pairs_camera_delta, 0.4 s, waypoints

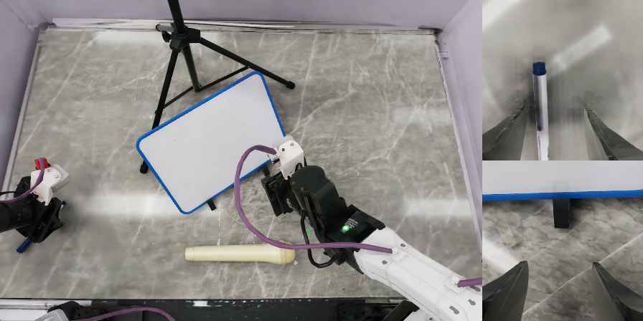R 83 53 703, -42 -41 81, 84 -51 18, 50. L -429 125 704, 24 -5 97, 81 56 -17, 47. Camera 738, 1 -29 -96

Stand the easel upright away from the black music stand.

R: position x=-24 y=-24 z=+31 rotation rx=-0.1 ry=-0.1 rz=+0.1 grip=+1 | L: position x=+12 y=-21 z=-48 rotation rx=+0.2 ry=+1.0 rz=+2.8
